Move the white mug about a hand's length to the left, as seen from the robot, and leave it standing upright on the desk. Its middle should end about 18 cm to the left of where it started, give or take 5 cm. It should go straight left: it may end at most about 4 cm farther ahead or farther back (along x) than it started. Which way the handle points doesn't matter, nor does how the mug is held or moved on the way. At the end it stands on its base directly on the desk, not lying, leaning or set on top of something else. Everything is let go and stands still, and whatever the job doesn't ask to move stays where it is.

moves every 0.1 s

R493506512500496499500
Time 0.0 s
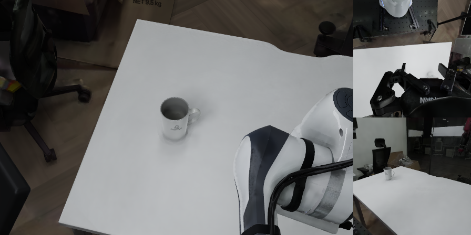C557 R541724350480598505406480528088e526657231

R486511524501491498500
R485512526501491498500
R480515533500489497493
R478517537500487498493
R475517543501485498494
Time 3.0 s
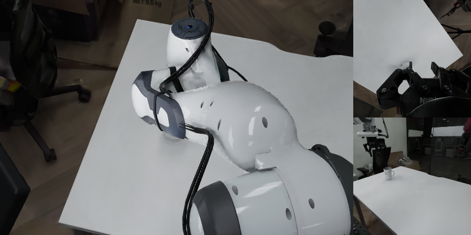C557 R503761416499600502415500447056e529642311

R482519538502488497500
R482521539502487497500
R480523543502485496500
R483518536502488497500
R483521537502489497494
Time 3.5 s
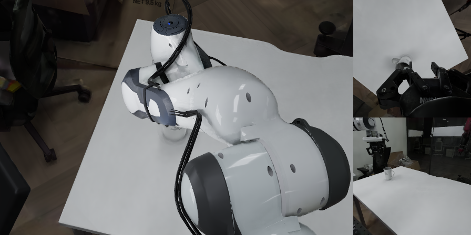C557 R498769426502600502423503436055e527648324

R483523538502489497494
R483524539502489497495
R483527538502492498500
R484528536502494499500
R486525533502496499500
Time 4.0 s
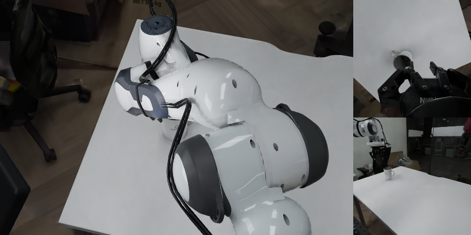C557 R492779436504600503429505430050e524656335

R490522528502497499500
R492518523
R495514520
R496510517
R497507515
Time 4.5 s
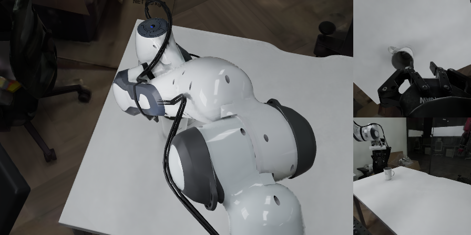C557 R490786441504600503430504429050e523662341

R498506513
R499506511
R500506510
R500507510
R500504510
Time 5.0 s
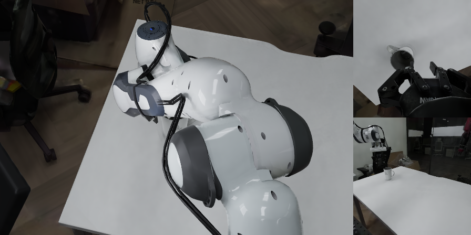C557 R489790442503600503430504428050e522664343

R500501509
R500499509
R501497508
R501497508
R501497508
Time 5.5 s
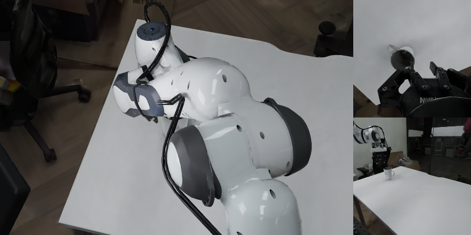C557 R490790443504600503431505428050e522665344

R500498506
R500499504
R500500502
hold
hold
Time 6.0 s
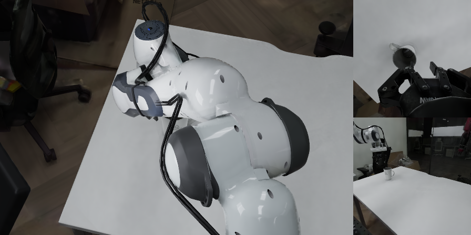C557 R490790444505600505431507428050e521665344

hold
hold
hold
R505504507
R510509514
R510524514
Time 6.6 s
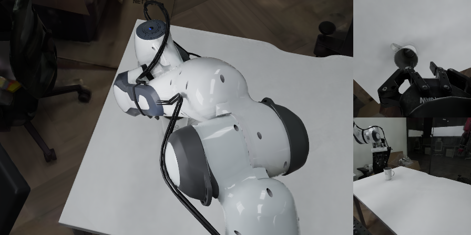C557 R491791446505600505430507429050e521666345

R508537511
R504534507
R502535505
R501533505
R501528504
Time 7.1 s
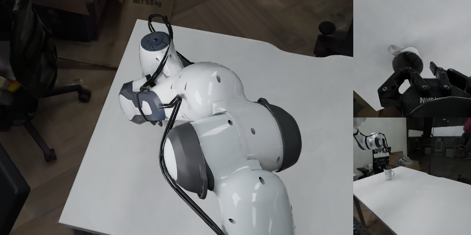C557 R492803448505600505430507429050e521673350

R502525504
R501516503500500501460
R501507503500500501460
R501501503500500501460
R500498502500500500462
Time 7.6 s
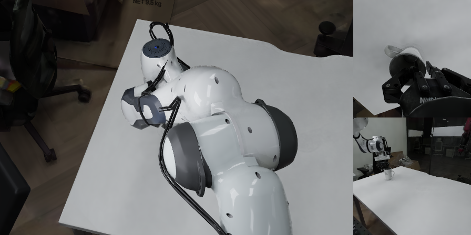C557 R493809448505600505430507429024e520677353

R501498501500500500471
R501499500500500500480
R501499499499500500489
R501499499499500500494
R501498499500500500494
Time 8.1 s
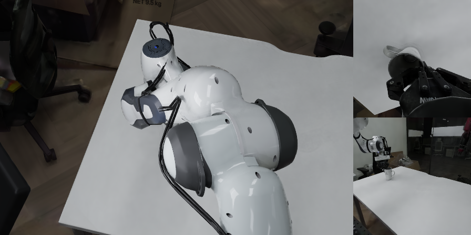C557 R493809449505600505430507429006e520676352

R501498499500500500494
R501498499
R501498499
R501498499
R501498499
R501491499
R501483499
R501470499
R500457499
R500461497
R499470495
R498482492
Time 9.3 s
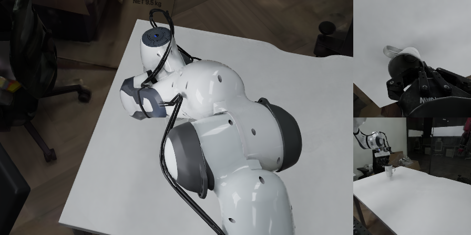C557 R493800451506600507430509429006e521673350

R498491490497499501494
R498495490497499501494
R497495490498499501494
R497494492
R498494494
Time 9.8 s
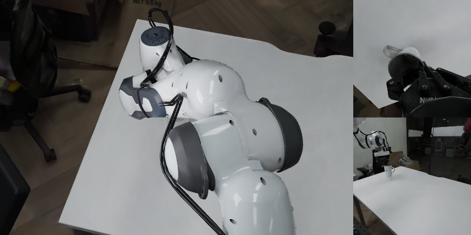C557 R493799449506600505430508429006e521672350

R499495496
R500497498
hold
hold
hold
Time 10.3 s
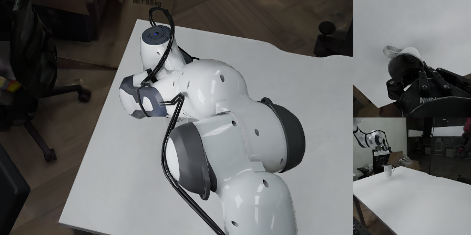C557 R493798448505600505430507428006e521671349

hold
R499501502
R499501502
R499501502
R499501502
R499501502
R500501502
R500501502
R500501502
R500501502
R500501502
R500501502
R488501504
R476501506
R462501509
R452502510
R452503510
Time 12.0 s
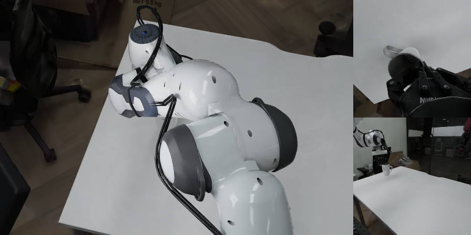C557 R483797450504600506432507427006e518673349

R451503511
R452504512499503499494
R454504513499503499494
R454506514499503499494
R453509514500503499494
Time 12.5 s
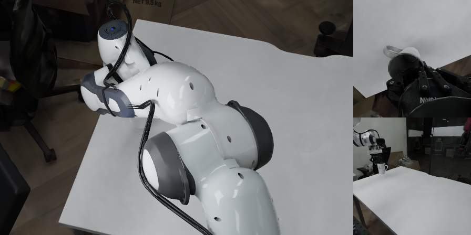C557 R466797452504600505433506426006e511680352

R461510513500503499494
R463514512500503499494
R465516512500503499494
R471519511500504499494
R476521510500504499494
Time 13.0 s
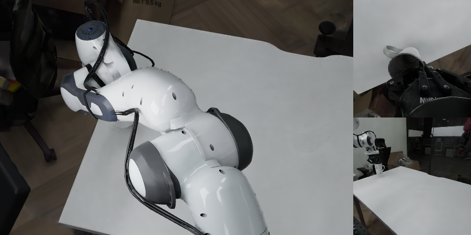C557 R453801454503600505433506426006e505689354

R484521508500504498494
R490521507500503498494
R495518506500503498494
R498515505500503498494
R500512504500503498494
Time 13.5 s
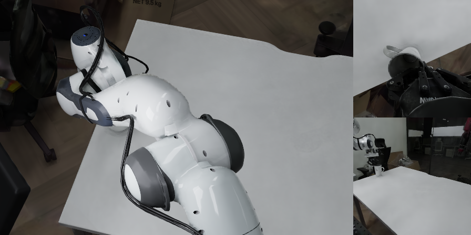C557 R449807456503600505432505427006e502697356

R500510503500503498494
R500508502500503498494
R500506502500503498494
R500505501500503498534
R500504501500503498534
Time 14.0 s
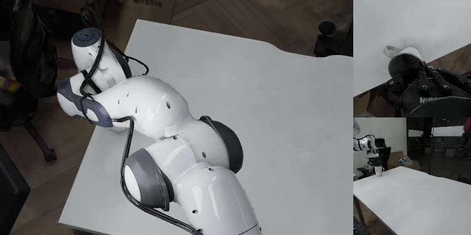C557 R449808456503600505432505427011e502699356

R500504500500503498533
R501506498500502498524
R502508497499502497515
R502508497500502497507
R502507499
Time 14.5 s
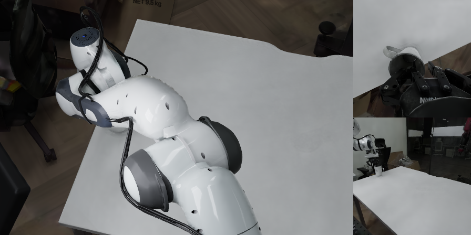C557 R449809456503600504431505428040e502699356

R502504501
R502502503
R502500503
R502499503
R502499502
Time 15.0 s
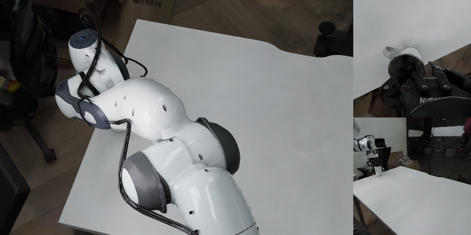C557 R449810456505600505430507429040e501700356

hold
R500489499
R499478498
R498459497499500501519
R498442494499500500519
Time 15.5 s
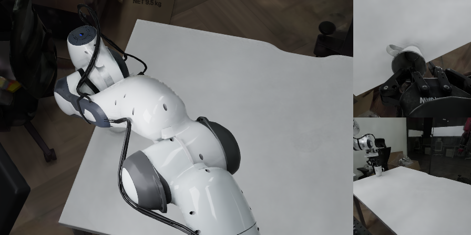C557 R449805458505600506430508429047e501698355

R498430491498500500540
R497426488498500501536
R497447486498500501528
R498470485497500501519
R500490484497500501511
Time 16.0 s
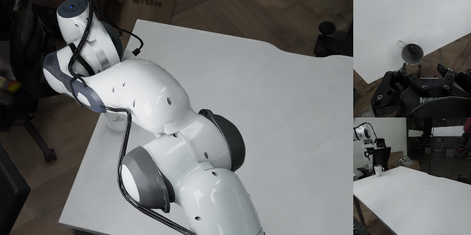C557 R448784459506600508430510429087e502689352

R500501485497500502500
R500503486497500502500
R499500488497500502500
R499498490498500502500
R499498491
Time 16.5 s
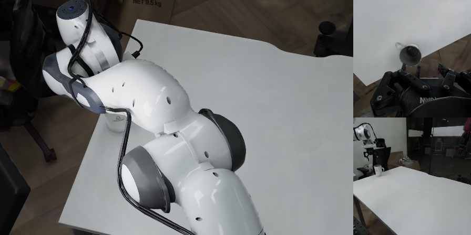C557 R448785456506600506430508429088e502688352

R500498494
R500500497
hold
R499502502
R499502502
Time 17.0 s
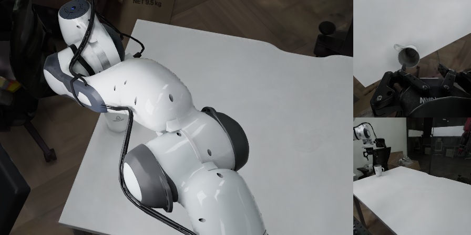C557 R448784454505600504430507429088e503685351

R499502502
R499501502
R499501502
R499501502
R499501502
R499501502
R499501502
R499501502
R499501502
R499501502
R499501502
R499501502
R499501502
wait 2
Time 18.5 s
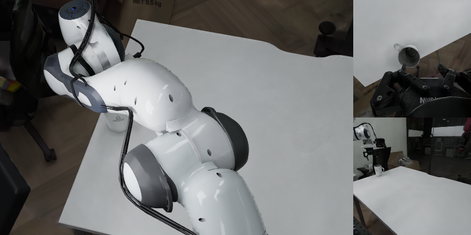C557 R448785455505600505430507429088e503686352

hold
hold
hold
hold
hold
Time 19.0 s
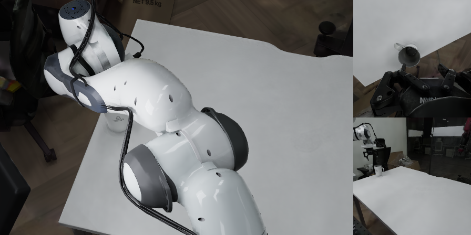C557 R448785455505600505430507429088e503686352

hold
hold
hold
hold
hold
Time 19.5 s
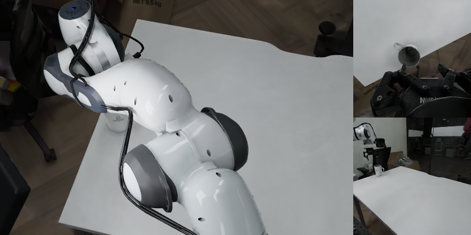C557 R448785455505600505430507429088e503686352

done
